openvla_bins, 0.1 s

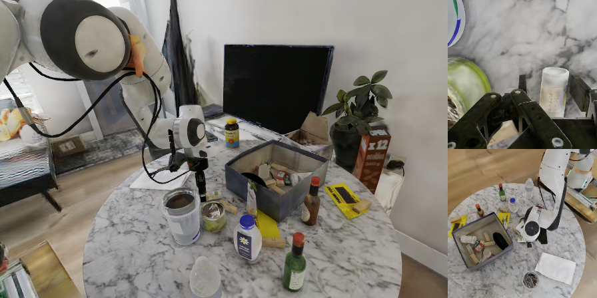R -82 181 836, 10 96 27, -18 -25 95, 51. Camera 578, -6 -88 -48

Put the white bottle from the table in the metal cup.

128 128 128 128 128 128 146
